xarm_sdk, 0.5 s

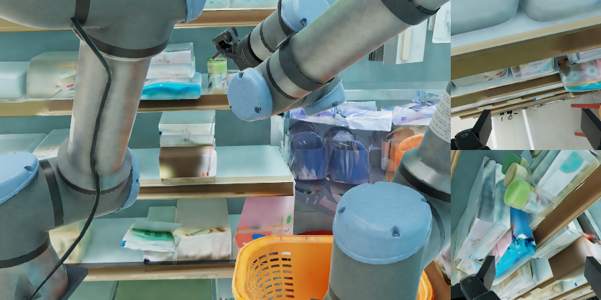R 427 11 1161, 67 57 -48, -4 -62 -78, 88. L 375 349 1284, 48 1 -88, 3 -100 1, 87. Camera -553 -192 1367, 91 19 -36, 21 -98 0
right.set_servo_cartesian([426.7, 11.3, 1160.8, -121.5, -23.1, -36.3])
right.set_gripper_position(850)
left.set_servo_cartesian([374.9, 348.6, 1283.8, 179.4, -28.6, 2.0])
left.set_gripper_position(848)

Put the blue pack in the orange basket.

right.set_servo_cartesian([437.3, 63.3, 1146.0, -108.1, -16.5, -42.9])
